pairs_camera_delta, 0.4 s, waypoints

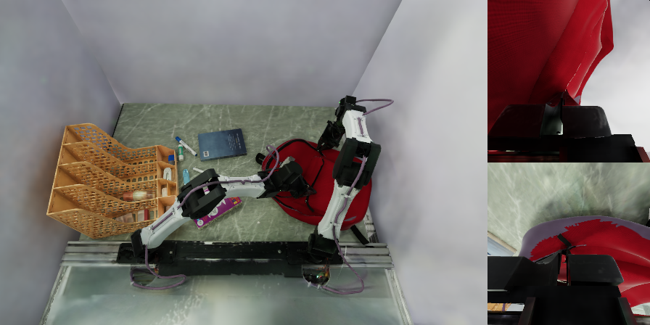R 331 -64 1075, -16 32 93, 84 55 -4, 10. L 275 112 987, 79 3 61, 51 -59 -62, 0. Camera 960, 3 -52 -85

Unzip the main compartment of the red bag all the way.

R: position x=-46 y=-14 z=+20 rotation rx=+0.9 ry=-4.9 rz=-14.4 grip=-10 | L: position x=-10 y=+15 z=+16 rotation rx=-1.4 ry=-3.5 rz=+2.5
